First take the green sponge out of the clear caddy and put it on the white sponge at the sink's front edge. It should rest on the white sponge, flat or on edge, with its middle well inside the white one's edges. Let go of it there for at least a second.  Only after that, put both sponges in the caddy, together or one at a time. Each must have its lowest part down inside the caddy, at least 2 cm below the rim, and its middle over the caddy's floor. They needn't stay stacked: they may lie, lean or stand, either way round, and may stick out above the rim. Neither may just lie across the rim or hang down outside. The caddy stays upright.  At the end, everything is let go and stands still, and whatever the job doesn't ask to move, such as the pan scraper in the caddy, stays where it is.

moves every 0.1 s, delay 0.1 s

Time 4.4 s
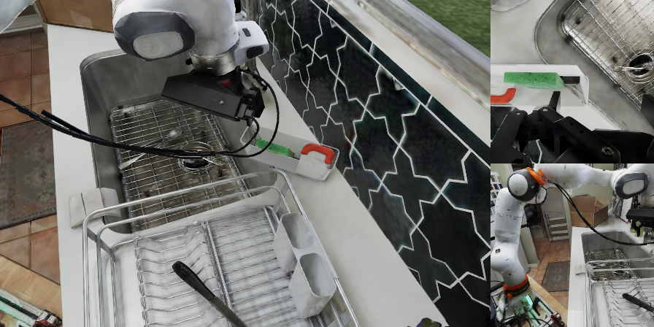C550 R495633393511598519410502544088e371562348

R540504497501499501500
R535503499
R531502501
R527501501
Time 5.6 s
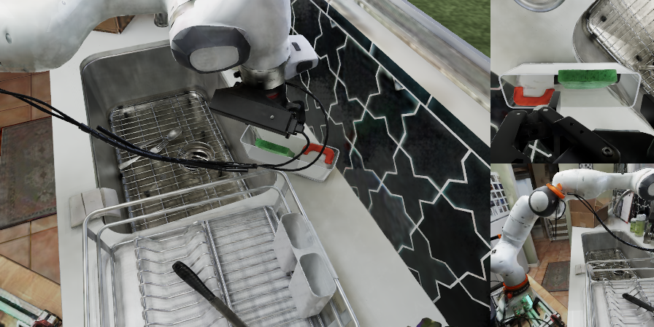C550 R513636388510598518411501545088e389578350

R507498504
R504498504
R503497504
R502497504
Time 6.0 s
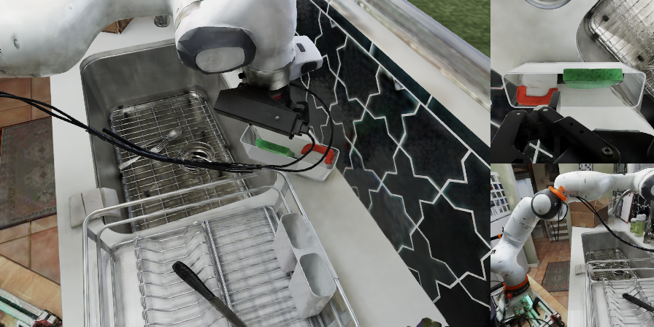C550 R515636388510598518410501544088e392581349

R502497502
R502499501
hold
hold
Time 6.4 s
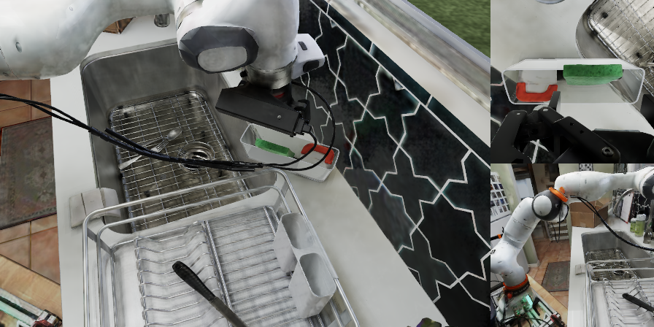C550 R515635389509598520410500544088e393582349

hold
hold
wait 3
R499512496496499502500
R499524493492497504500
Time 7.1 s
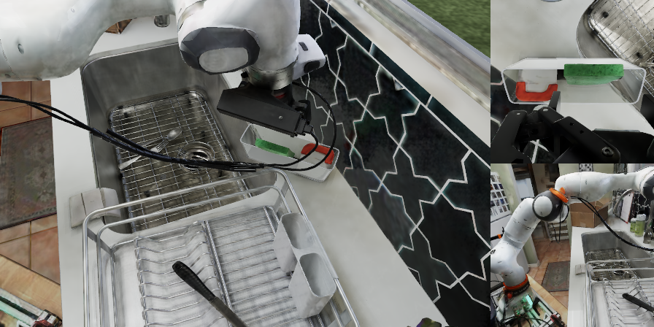C550 R515636389509598520410499543088e393583349

R501523493492497503500
R505527494493498501500
R506527496494499499500
R505523496495499499500
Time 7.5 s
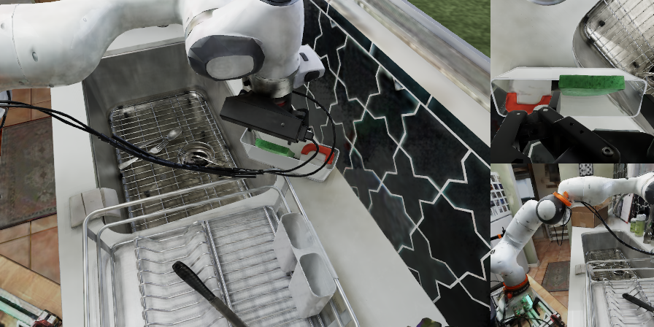C550 R514643389504599516409497541088e395586349

R506519497496500498500
R505516499497500498500
R505514499497500497500
R504513499497500497500
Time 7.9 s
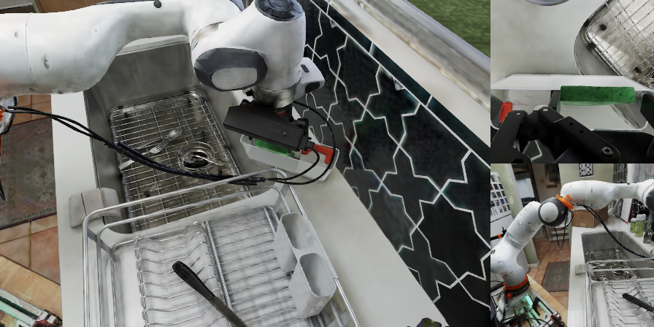C550 R515649389503599515409497540088e396589350

R503513499497500497500
R502513498497500498500
R501510498497500498500
R501507497497500498500
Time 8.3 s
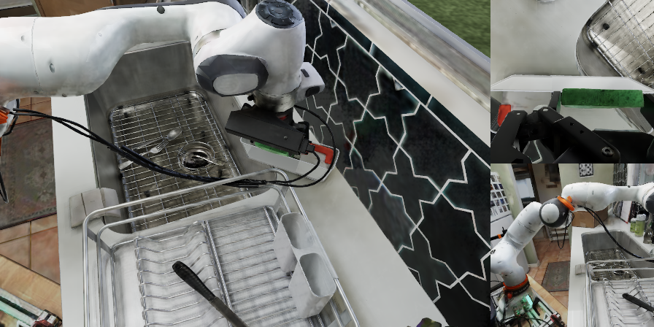C550 R516651389504599515409497540088e397590351

R501505497498500498500
R500502496498500498482
R500499496498500498482
R500499496498501498467
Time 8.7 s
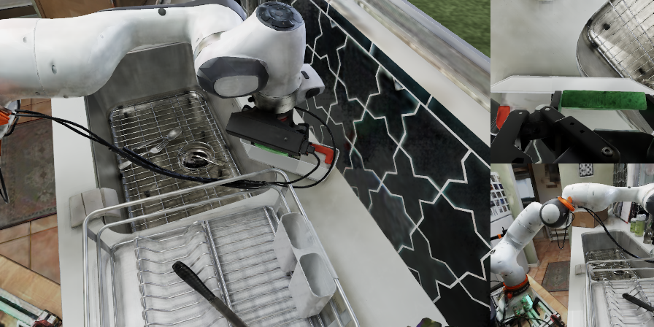C550 R516652390504599515408498540081e397590351

R499499496498501498478
R499500496498501498485
R499500496498501498485
R499500496498501498485
R499500496
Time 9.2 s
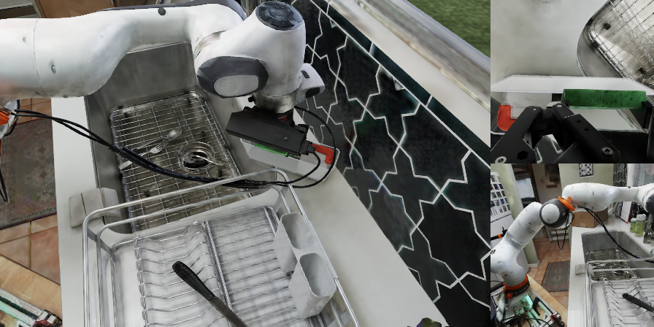C550 R516652390505599515408498540069e397590351

R497501496
R495502497
R494503498
R495503498
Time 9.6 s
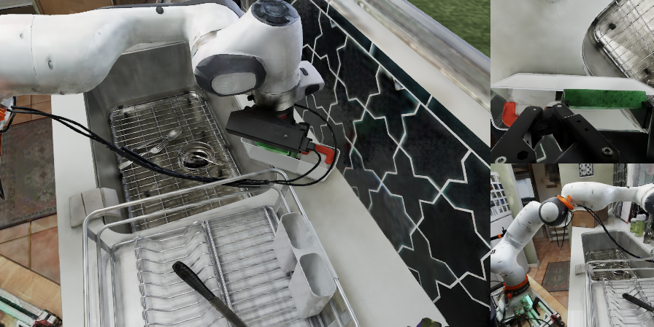C550 R517651389507599513408501540069e396588351

R496503498
R498503498
R499502499
R500502499
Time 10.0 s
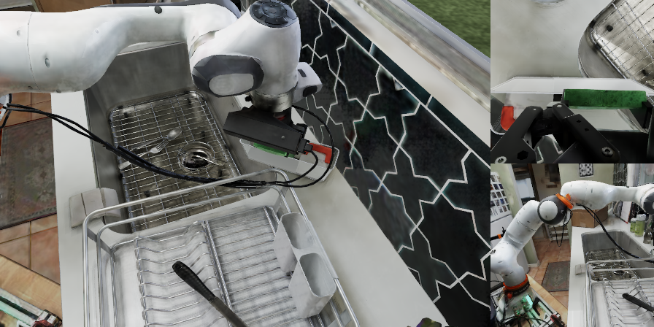C550 R516652389506599513409500540069e395587351

hold
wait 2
R500487500500502500490
R498473500500503500490
R493451499500506499490
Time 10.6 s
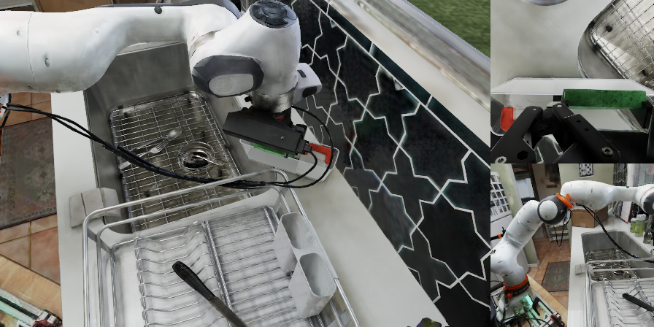C550 R516651388506599513409500541069e394586351

R488432499500509499490
R472431498501514498490
R473449498501512499490
R458459496501515499490
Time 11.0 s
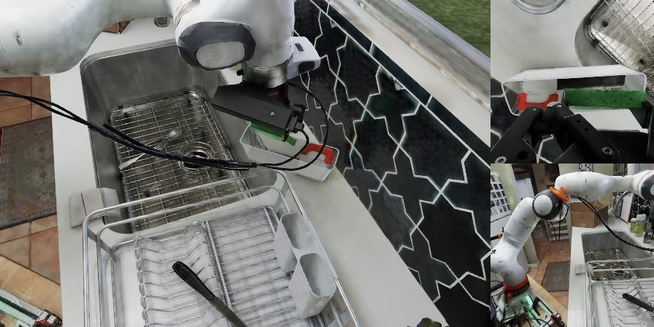C550 R513635388510599513413502550069e390580350

R452473493501518498490
R448479491501520497490
R448483491502518498490
R446487489503519498490
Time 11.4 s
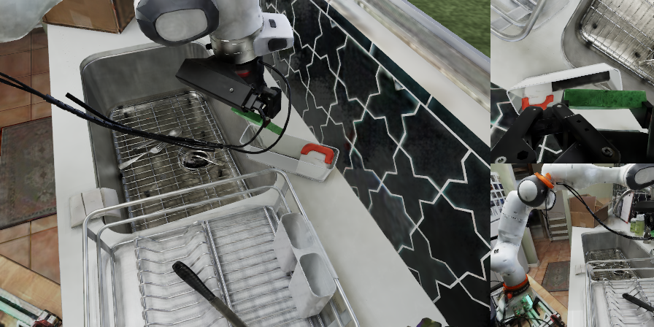C550 R502626388514598510423505564069e377566349

R447490487504521497490
R458493488503517497490
R457496487504519496490
R457497486504522495490
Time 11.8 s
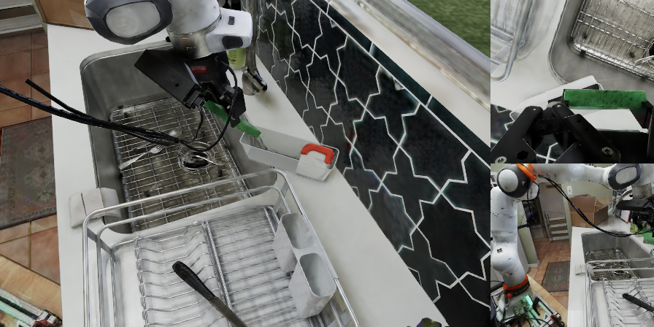C550 R489624386518598507436506577069e362555343

R455499485504525494490
R452500485504526494490
R452500484505526494490
R454501484506527494490
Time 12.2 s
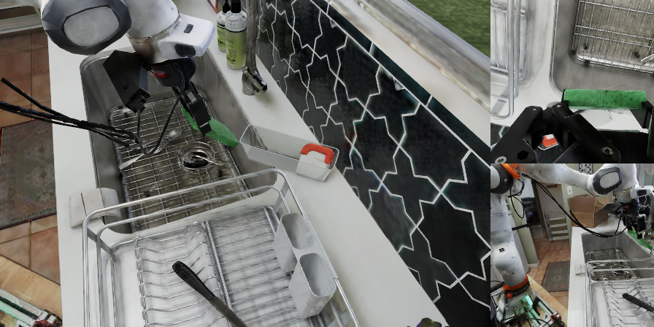C550 R476626383524597502456509590069e350549334

R455501484506527494490
R457501484506528494490
R458501483506528494490
R460501482505528494490
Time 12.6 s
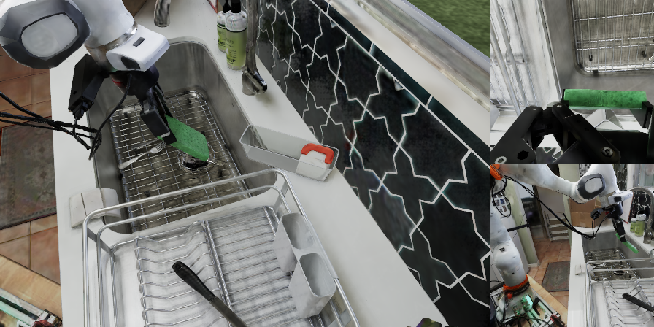C550 R461629380529596497481509598069e340546323

R462501481505529493490
R464501480505529493490
R464501479505529493490
R464500478504529494490
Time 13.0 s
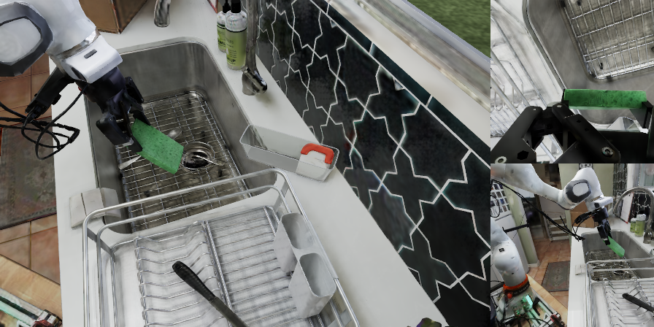C550 R447633378533594491508507599069e331545314

R464500477504530494490
R464500476503530495490
R464499476503530495490
R465499477503530495490
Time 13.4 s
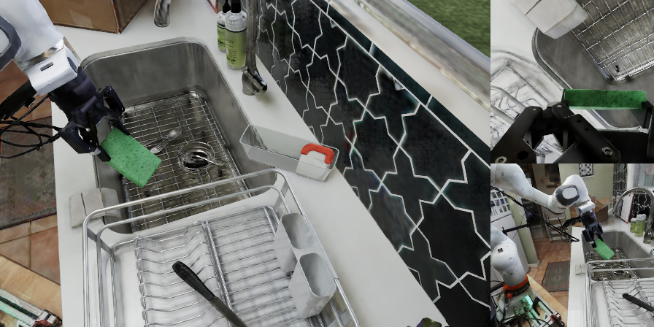C550 R434636374535592485533503594069e323546309

R468498478503529495490
R472497480502526495490
R478495482502523496490
R488493485502517497490
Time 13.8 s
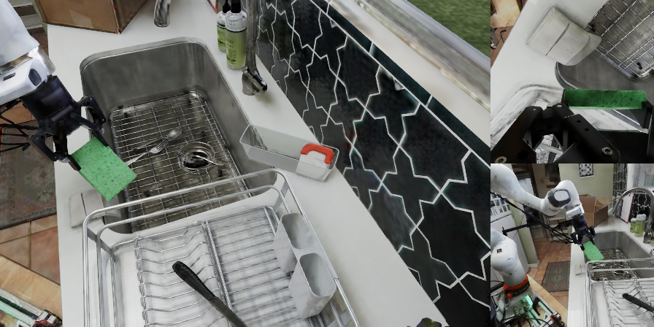C550 R422639370535591478555499583069e315548305

R492492487502514498490
R494491489502513498490
R495491490502512499490
R495491492502512499490
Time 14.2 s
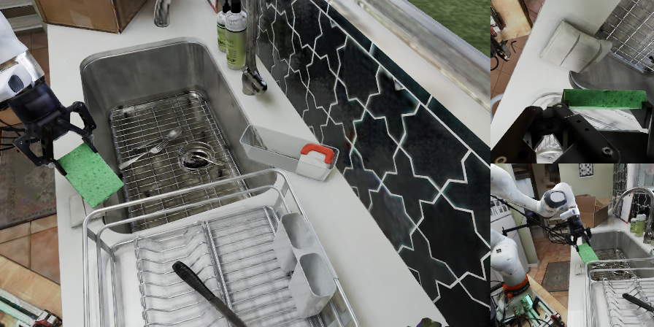C550 R417640368535590474564497577069e311549304

R496491493502511500490
R496491494502511500490
R496492494502510500490
R496492495502510501490
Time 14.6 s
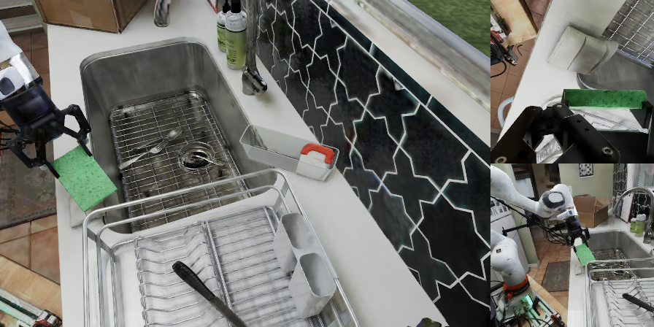C550 R415641367535589472569496572069e310550303

R498491496503508501490
R500490497503507502490
R502490498503505502490
R502490499503505502490
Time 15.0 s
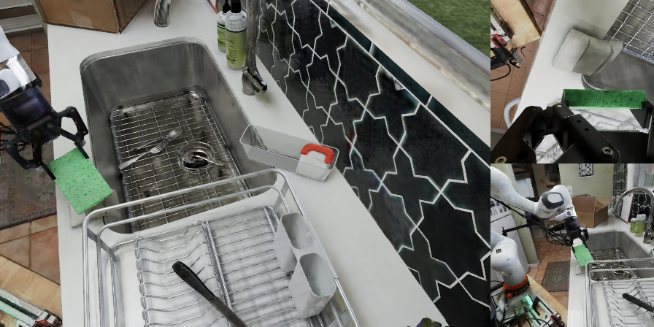C550 R413641366535589470572495570069e309550303

R502490499503505502490
R503490499503505502490
R503490500502504502490
R503491501
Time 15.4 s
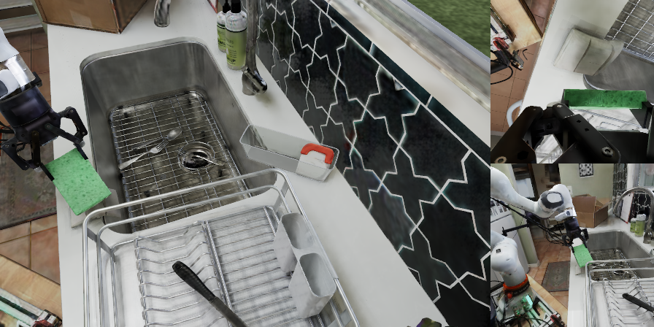C550 R413641365533590471574494567069e308550303

R503493502
R502497502
R502500502
R502502501
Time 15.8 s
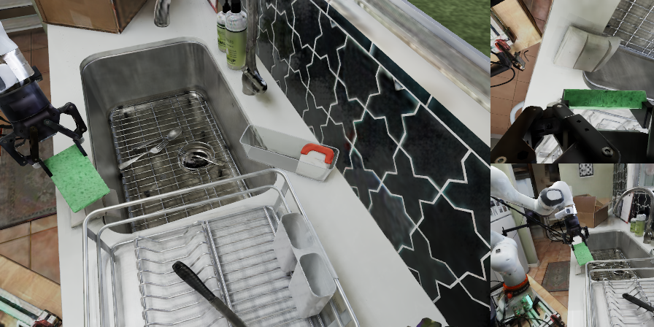C550 R413638365532590472575494565069e308550303

R502503501
R502502501
R501502501
hold
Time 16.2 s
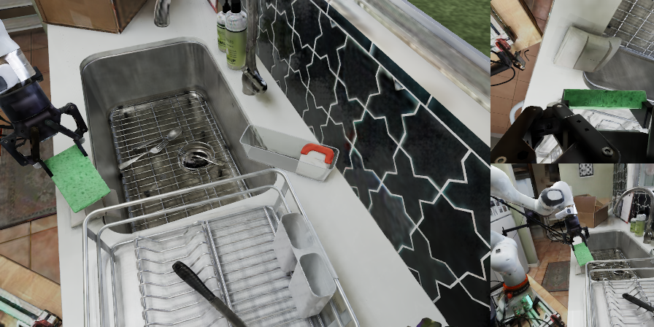C550 R413639365532590471575495566069e308550303

hold
hold
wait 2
R496513501494500494490
R493527501488501489490
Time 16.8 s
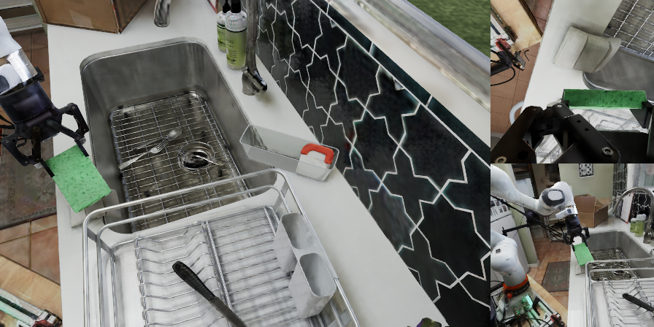C550 R414639366532590471575495566069e309550304

R491538501484501485490
R492543499484502485490
R495539499487501486490
R500529499492501489490
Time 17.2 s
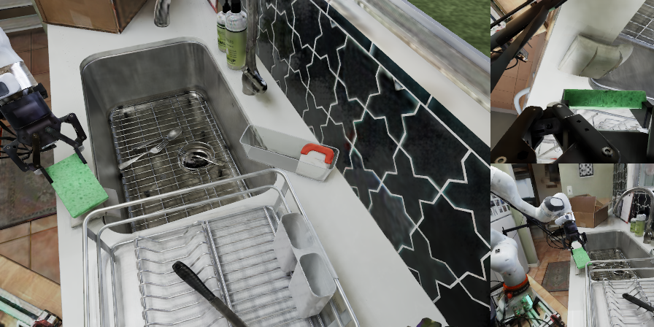C550 R410647366540581457575498567069e310548310

R503523500495500491490
R504519500497500492490
R504517499498500493490
R503515499499500493490
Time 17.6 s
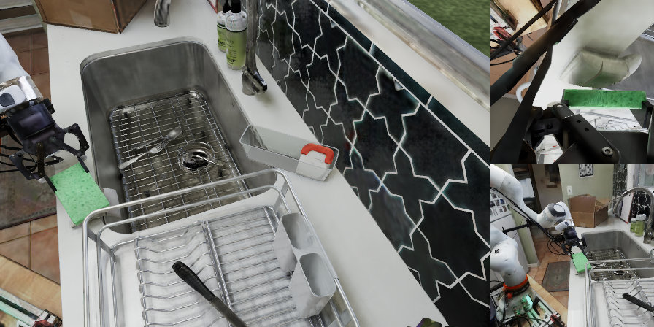C550 R409654366544575451575499566069e314547316

R503514499499499494490
R503513500499499494490
R503513500499499494490
R503513500500499495490
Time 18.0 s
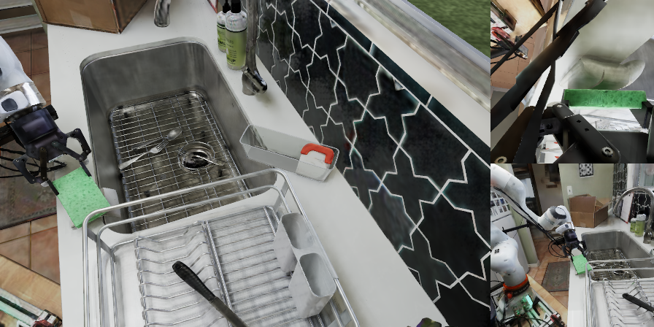C550 R409657366546572449575499566069e316546319

R503510499501499495490
R503507499501499496490
R503505499501499496490
R503503499502499496490
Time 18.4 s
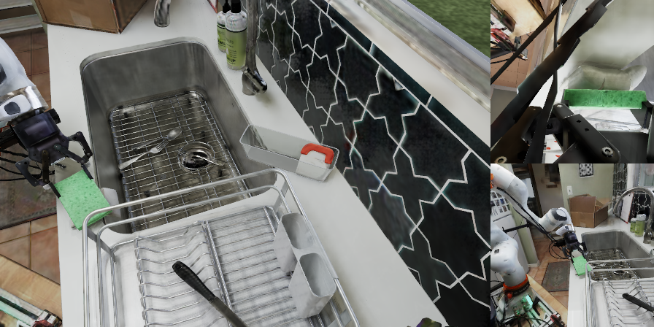C550 R409659366546571448576499566069e318546321

R503503500502499496490
R503503500502498496490
R502503499501499496490
R500502498
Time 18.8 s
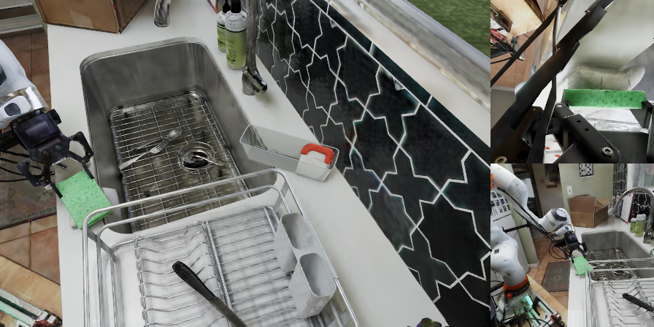C550 R410660367548571448575497566069e318546321

hold
hold
hold
hold
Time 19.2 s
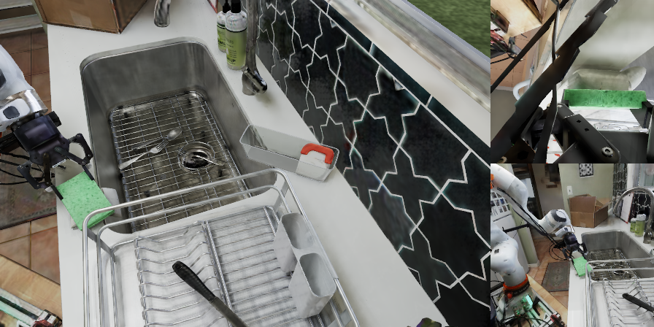C550 R410661366550570449575495566069e318546321

hold
hold
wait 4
R500499500500499501520
R500500501500499501520
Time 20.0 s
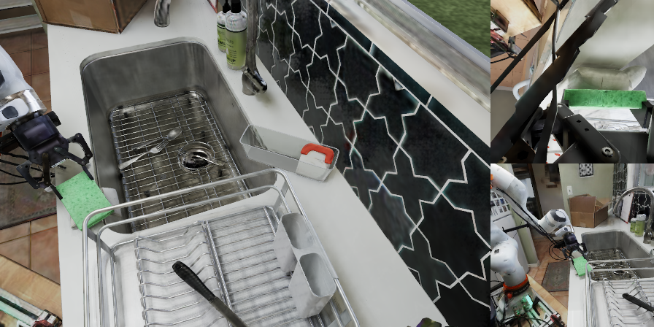C550 R410660366550570449575495566069e317546321

R500500501500499501520
R500500500500500501512
hold
hold
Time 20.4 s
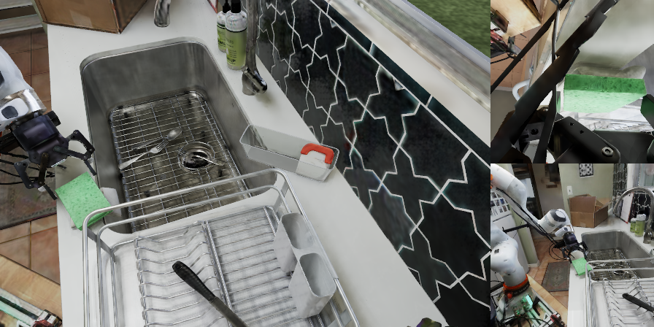C550 R410660366550570449575495566088e317546321

hold
hold
hold
hold
hold
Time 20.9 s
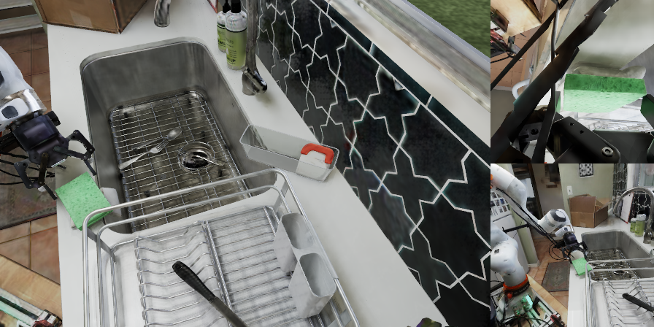C550 R410660366550570449574495567088e317546321

hold
R498492502
R496484504
R494476506497500498500
R492470508494500495500
R488469510490501491500
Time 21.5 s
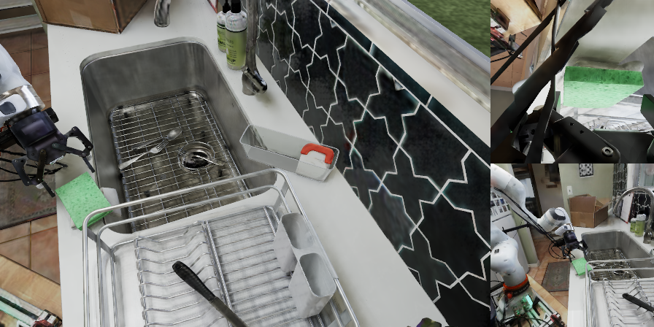C550 R410657366550570449574495567088e315546320

R486470512487501489500
R489480511490502491500
R493489509494502493500
R498496507497503496500
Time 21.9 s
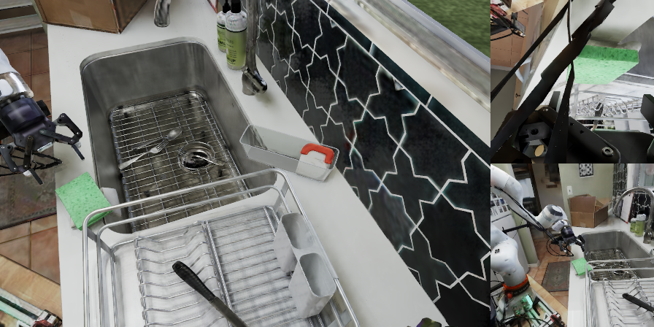C550 R406649368556561443573496568088e313546319

R500499506498503497500
R500500506499502497500
R500500506499502497500
R500501506
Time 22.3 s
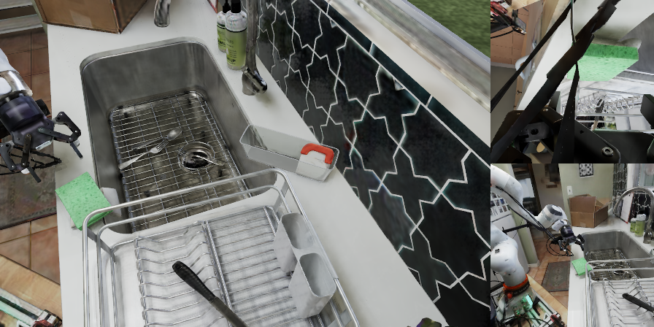C550 R406648368556559442574496567088e314546320

R501500505
R502500503
R502499501
hold
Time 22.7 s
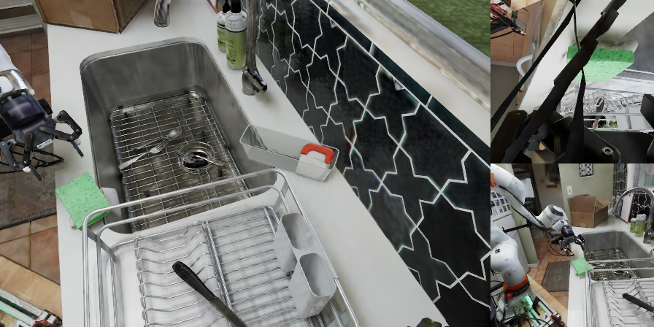C550 R406649370556558441575495566088e316546322

hold
R500498499
hold
hold
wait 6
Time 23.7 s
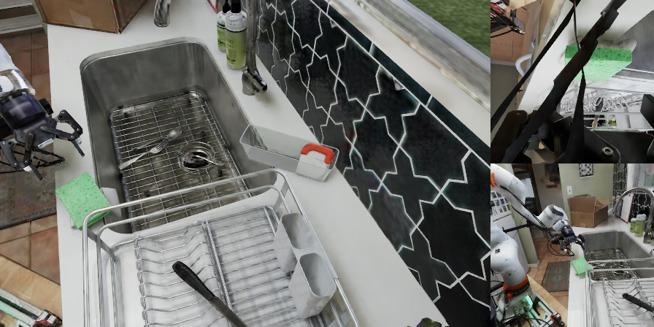C550 R406648370557558441575495566088e316546322

hold
R499501498
R499502498
R499502498
R501513497498503499500
R502521496497505498500
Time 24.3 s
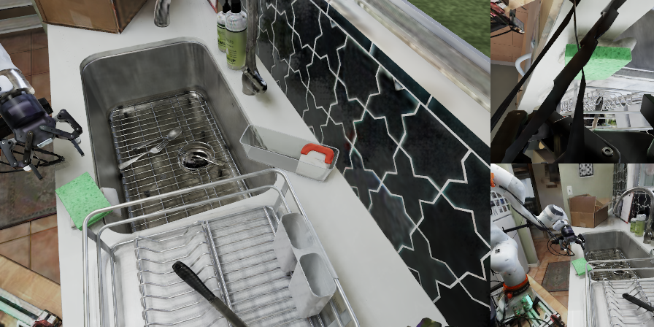C550 R406648370557558441575495566088e316546322

R504527496496507496500
R505528499497507496500
R507527500498505498500
R508523501499504499500
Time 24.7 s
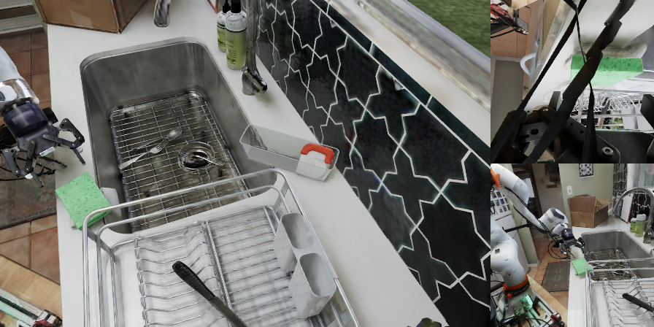C550 R406653367556554437577494564088e320545326

R508518502500503499500
R508516503
R508515504
R508516504
